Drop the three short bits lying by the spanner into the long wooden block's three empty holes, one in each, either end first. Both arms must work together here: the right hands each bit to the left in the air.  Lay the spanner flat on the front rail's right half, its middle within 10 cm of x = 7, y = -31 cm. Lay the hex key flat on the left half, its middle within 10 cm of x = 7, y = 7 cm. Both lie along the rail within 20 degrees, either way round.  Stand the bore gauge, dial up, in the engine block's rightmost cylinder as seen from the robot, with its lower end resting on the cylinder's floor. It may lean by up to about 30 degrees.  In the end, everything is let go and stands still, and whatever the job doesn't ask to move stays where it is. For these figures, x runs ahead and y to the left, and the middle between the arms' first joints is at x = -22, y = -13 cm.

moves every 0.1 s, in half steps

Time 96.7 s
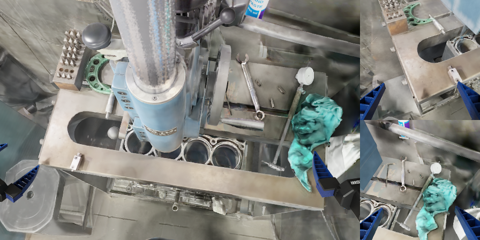C571 R580655285490557581599499513102e607646176 L397691290544557569585498448102e384685188

R499508508502500502460
R496516516505498505460
R490532529511494509460
R487542539515492512463
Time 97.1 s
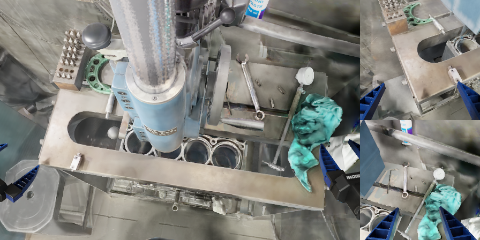C571 R578658290485550585599502516050e607649175 L397691290544557569585498448102e384685188

R482552544515492512475
R478554546517490510490
R479550538515490508500
R477548537513490506500
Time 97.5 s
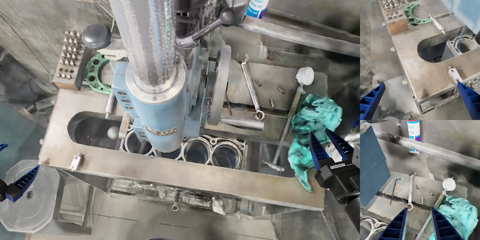C571 R575667300477538589597505523033e606654174 L397691290544557569585498448102e384685188

R472546545514488504500
R472548543512490503500
R472548543506492501500
R470548547502494498500
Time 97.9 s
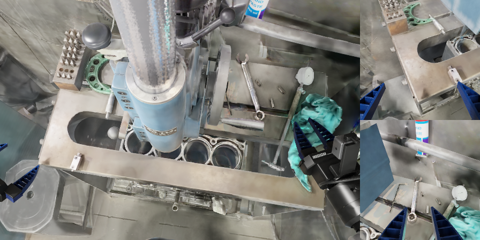C571 R570676309471531591596503529033e608657181 L397691290544557569585498448102e384685188

R468544548502494496500
R468544548497496496500
R469544553493498495500
R469540555493498495500
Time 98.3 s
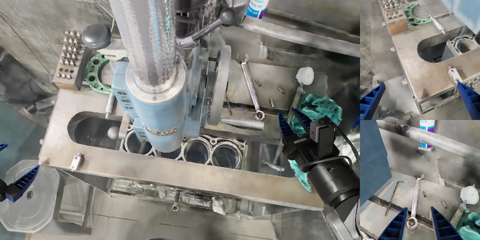C571 R565685318471534589595501531033e610660192 L397691290544557569585498448102e384685188

R480522534
R480522534492502497500
R480536546485506494500
R471538555484504496500
